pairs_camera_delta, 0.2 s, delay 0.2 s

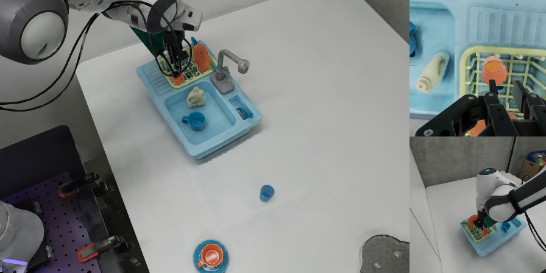R -93 -237 1080, 1 50 87, -56 -72 42, 26. Camera 984, 0 -49 -87

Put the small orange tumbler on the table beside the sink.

position x=-10 y=-4 z=+20 rotation rx=+0.3 ry=+0.4 rz=+2.1 grip=+1
